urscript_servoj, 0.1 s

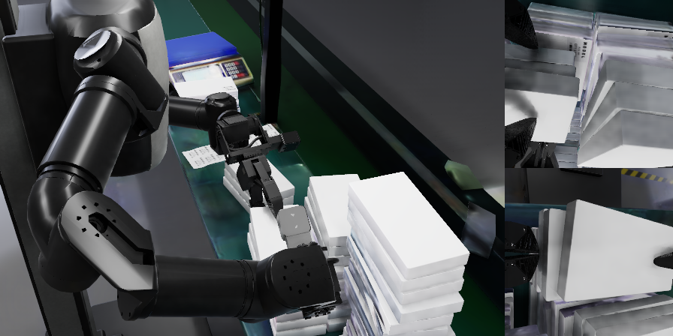R joints 56 -62 -34 -110 -10 -10 61, 256 -369 121, 15 56 -82, 99 -10 11, 0. L joints -12 18 -45 -107 113 35 43, 278 -188 141, 11 -83 -54, 3 -54 84, 85. Camera -41 -1039 926, 25 79 -57, 95 -30 0
servoj([0.9849, -1.0835, -0.5861, -1.9159, -0.1777, -0.1681, 1.0706]) # right
rq_move(255) # right
servoj([-0.2080, 0.3133, -0.7875, -1.8666, 1.9678, 0.6049, 0.7513]) # left
rq_move(21) # left

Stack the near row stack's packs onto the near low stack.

servoj([0.9783, -1.0865, -0.5797, -1.9114, -0.1921, -0.1838, 1.0751]) # right
servoj([-0.2263, 0.3163, -0.8134, -1.8664, 1.9781, 0.5900, 0.7380]) # left
rq_move(33) # left
